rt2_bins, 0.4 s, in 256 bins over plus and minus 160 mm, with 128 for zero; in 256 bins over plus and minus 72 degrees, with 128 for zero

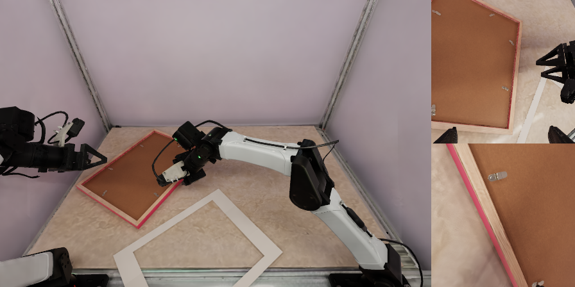R 315 127 96, 23 50 -84, 70 51 50, 47. L 255 357 232, 54 -53 -66, -32 -85 42, 79. Camera -174 3 649, 77 0 -64, 0 -100 -1

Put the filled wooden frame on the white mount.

0 87 66 136 118 153 80 53 150 65 81 146 156 114 99
